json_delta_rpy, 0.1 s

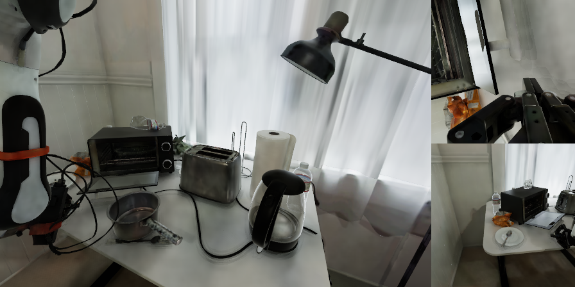R 355 317 32, 84 22 -50, -49 -11 -86, 0. Camera 47 -302 460, 89 31 -34, 34 -94 4

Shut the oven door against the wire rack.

{"arm": {"position": {"x": 4.7, "y": 1.0, "z": -0.1}}}
